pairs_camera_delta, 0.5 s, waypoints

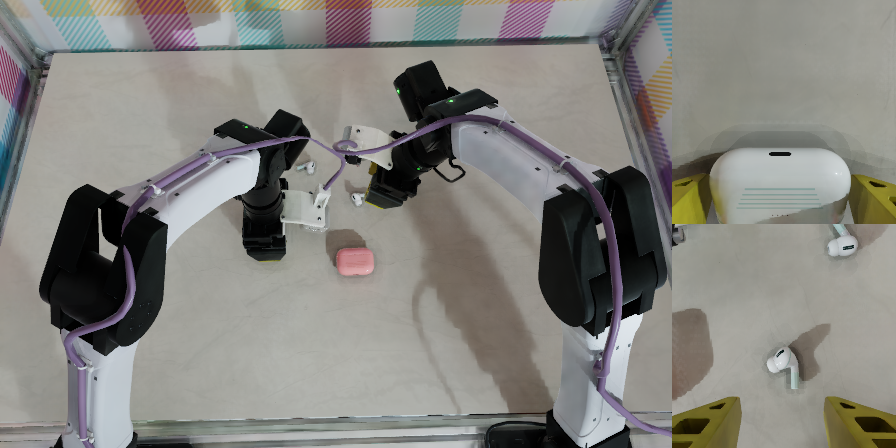R 61 -65 852, -48 30 82, 17 -89 42, 40. L -109 12 875, 0 43 90, 4 90 -43, 66. Camera 812, -1 -42 -91

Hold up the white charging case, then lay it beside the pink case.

R: position x=+10 y=+21 z=-28 rotation rx=+3.2 ry=-11.1 rz=+9.5 grip=+40 | L: position x=+0 y=-14 z=-32 rotation rx=+0.0 ry=+0.1 rz=+0.0 grip=+14
